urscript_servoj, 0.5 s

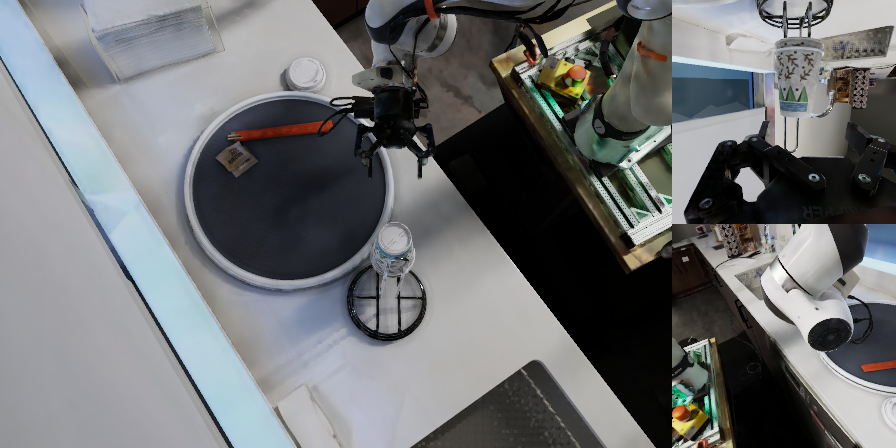R joints -42 11 9 -129 79 96 -142, 543 -49 230, 45 87 -17, -89 46 1, 85. Camera 864 336 1495, -14 -27 -95, -89 46 0
servoj([-0.7354, 0.2004, 0.1628, -2.2579, 1.3717, 1.6702, -2.4697])
rq_move(0)

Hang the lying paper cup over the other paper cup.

halt
